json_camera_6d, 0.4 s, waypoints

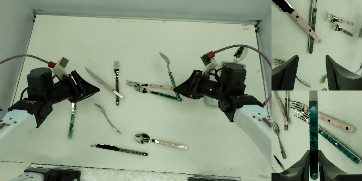R 165 -8 674, -67 -31 68, 70 2 71, 12. L -169 0 683, 60 -32 73, 66 -33 -68, 42. Camera 749, -1 -28 -96
{"right": {"position": [0.165, -0.008, 0.674], "rotation": [0.230, -0.952, -0.202, 0.705, 0.020, 0.709], "gripper": 0.012}, "left": {"position": [-0.169, 0.000, 0.683], "rotation": [-0.458, -0.889, -0.018, 0.658, -0.326, -0.679], "gripper": 0.042}}

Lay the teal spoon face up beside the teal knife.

{"right": {"position": [0.101, -0.039, 0.655], "rotation": [0.344, -0.938, 0.039, 0.350, 0.167, 0.922], "gripper": 0.000}, "left": {"position": [-0.120, -0.057, 0.660], "rotation": [-0.621, -0.779, 0.085, 0.294, -0.332, -0.897], "gripper": 0.049}}
